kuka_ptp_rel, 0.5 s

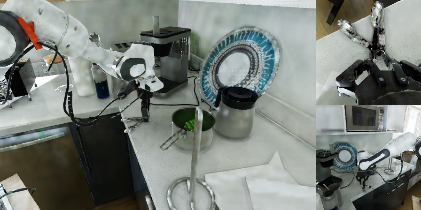R joints 0 24 -2 -102 1 127 48, 653 -24 17, 0 0 -100, 78 62 0, 36. Camera 143 -567 531, 63 58 -52, 67 -75 -2

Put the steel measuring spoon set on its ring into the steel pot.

PTP_REL {A1 0.12, A2 -1.00, A3 -0.26, A4 0.73, A5 0.07, A6 -1.72, A7 -0.18}
GRIP(0.1)
